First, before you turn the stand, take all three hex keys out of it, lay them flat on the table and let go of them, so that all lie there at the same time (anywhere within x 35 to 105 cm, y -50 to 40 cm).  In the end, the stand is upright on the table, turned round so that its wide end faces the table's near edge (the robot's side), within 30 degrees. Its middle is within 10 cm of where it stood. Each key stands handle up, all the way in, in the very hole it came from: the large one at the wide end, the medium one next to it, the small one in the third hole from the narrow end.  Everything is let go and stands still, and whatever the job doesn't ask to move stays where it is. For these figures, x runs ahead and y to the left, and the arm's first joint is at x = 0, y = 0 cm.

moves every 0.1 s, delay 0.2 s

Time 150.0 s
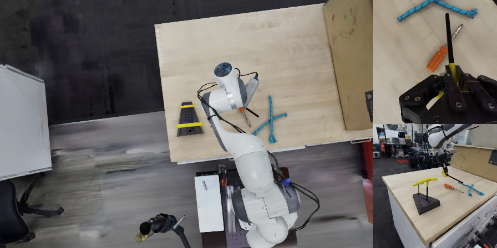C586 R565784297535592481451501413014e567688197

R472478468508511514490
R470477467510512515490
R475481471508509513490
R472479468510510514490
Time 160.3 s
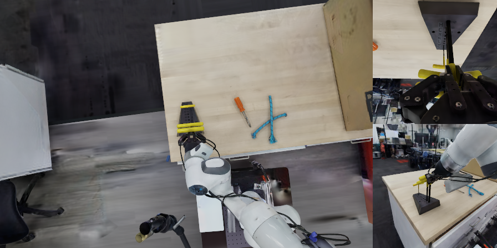C586 R506773261492574567401500488014e589670155

R500507500
R499505500
R499504500
R499504500
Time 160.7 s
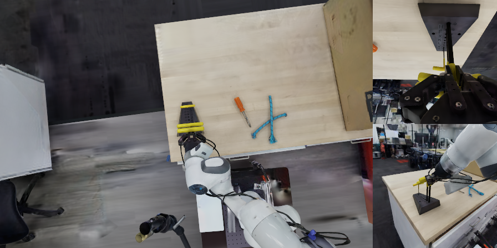C586 R506775261492574567401500488014e588670156

R499504500
R499504500
R499503500
hold
hold
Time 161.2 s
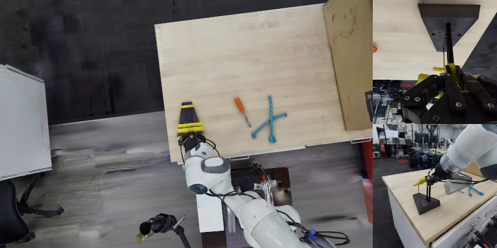C586 R506775261492574567401500488014e588670156

hold
hold
hold
R500499500500500500531
R500499500500500500531
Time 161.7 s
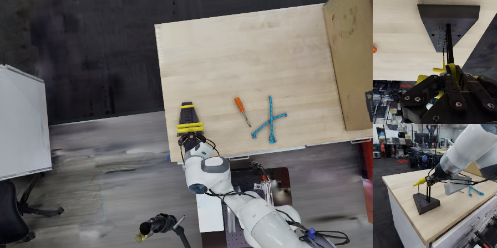C586 R506776261492574566401500488014e588670156

R500499500500500500530
R501500500500500500520
R502502499500500500510
R502501499
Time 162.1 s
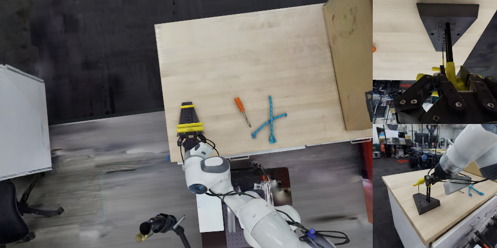C586 R505775261492574567401500488039e588670156

R502501499
R502501499
R502501499
R502501499
R502501499
R502501499
R502501499
R502501489500500500540
R503501480500500500540
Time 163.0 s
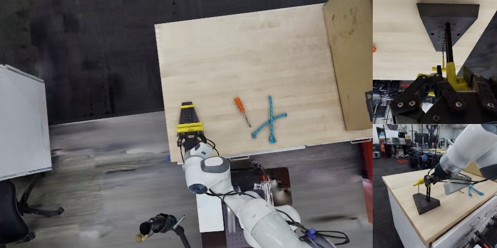C586 R505775261492574567401500488045e588670156

R504496468500500500540
R505490461500500500532
R505489466500500500522
R507479465501501499513
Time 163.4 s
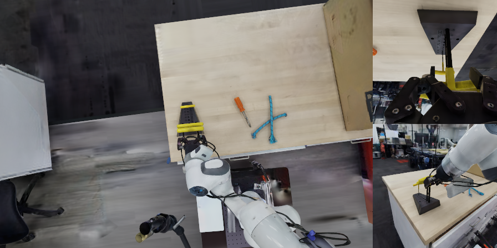C586 R505777257491574566401500487071e589670154

R509471466
R509469469
R509470471
R509480479
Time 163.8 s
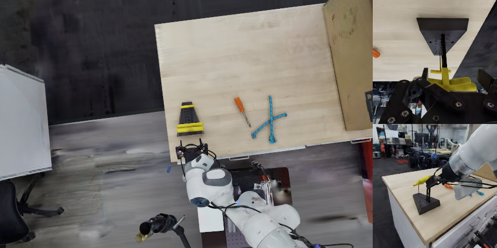C586 R505772249490574567401498488089e593670145

R509490486499500497500
R508497491498500497500
R506501494497500497500
R505501495497499497500
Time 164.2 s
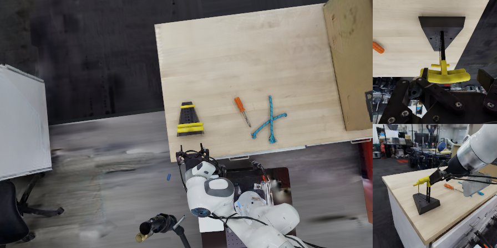C586 R506765244490572568401498488089e599671138

R504500495497499497500
R503499496498499498500
R502499496
R501499498
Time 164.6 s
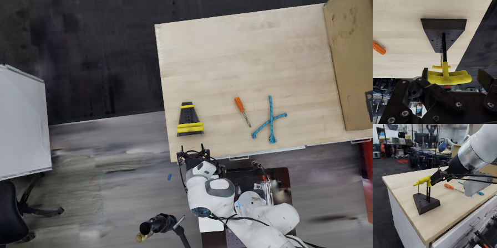C586 R507766243491574567401499488089e599671138

hold
hold
hold
hold
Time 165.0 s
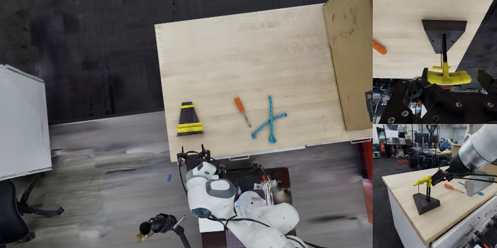C586 R508765242492574566401500488089e600671137

hold
hold
hold
hold
